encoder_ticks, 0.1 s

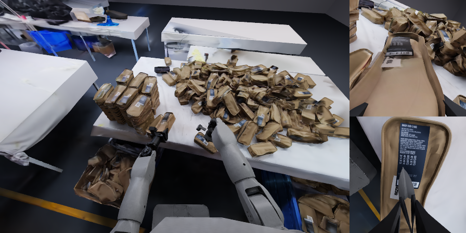R joints -14 -8 13 72 73 -43 81, 569 -186 89, 1 2 -100, 84 -54 0, 18. L joints -5 4 -4 -80 22 1 20, 609 139 165, 91 -38 -16, -30 -88 38, 61. Torso joints -135. Base. Camera 161 59 926, 60 0 -80, 1 -100 0
1886,1957,2199,2865,2873,1564,2969,18,1986,2098,2000,1133,2300,2060,2272,61,-135,0,0,2048

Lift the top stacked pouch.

1886,1959,2201,2867,2872,1565,2973,0,1986,2098,2000,1133,2300,2060,2272,20,-135,0,0,2048
